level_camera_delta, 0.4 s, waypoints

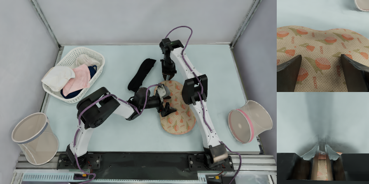R 143 938 639, -3 100 8, 100 3 1, 14. L 150 893 457, 96 18 23, 25 -9 -96, 77. Camera 963, -2 86 51, 100 2 0

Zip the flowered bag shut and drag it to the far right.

R535507496495530496499 L490528492494501509501
